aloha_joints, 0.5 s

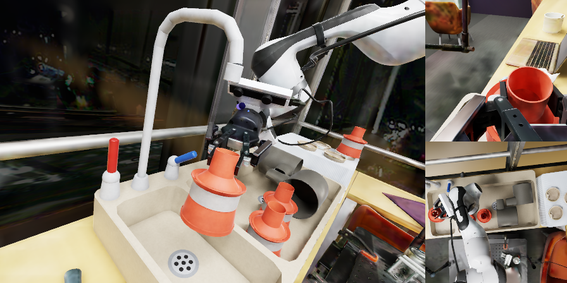R joints -14 37 25 -100 52 97 49, 520 307 272, -45 84 -30, 89 46 -2, 47. Camera 313 576 428, 64 -69 -34, -66 -72 23
[-0.236, 0.649, 0.428, -1.745, 0.903, 1.686, 0.848, 0.52]

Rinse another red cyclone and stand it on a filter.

[-0.216, 0.719, 0.441, -1.671, 0.924, 1.687, 0.851, 0.07]
